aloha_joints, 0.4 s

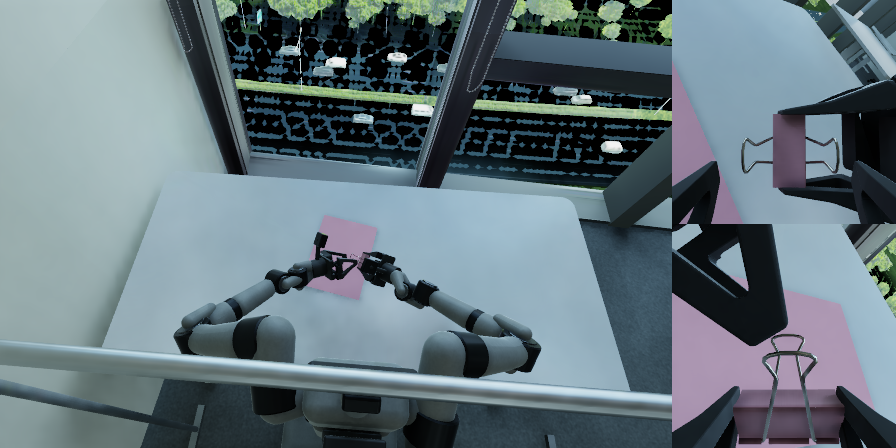R joints -32 53 -64 -108 9 -1 -4, 451 -24 115, 53 73 -44, 82 -30 49, 50. L joints -20 55 -49 -110 77 8 -20, 444 26 133, 45 -86 -24, -58 -48 66, 70. Camera -108 45 1259, 52 2 -85, 8 -100 2
[-0.356, 0.960, -0.854, -1.928, 1.348, 0.140, -0.352, 0.78, -0.567, 0.923, -1.115, -1.880, 0.164, -0.017, -0.073, 0.56]

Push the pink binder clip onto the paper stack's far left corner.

[-0.371, 0.905, -0.858, -1.896, 1.326, 0.167, -0.336, 0.79, -0.567, 0.923, -1.115, -1.880, 0.164, -0.017, -0.073, 0.44]
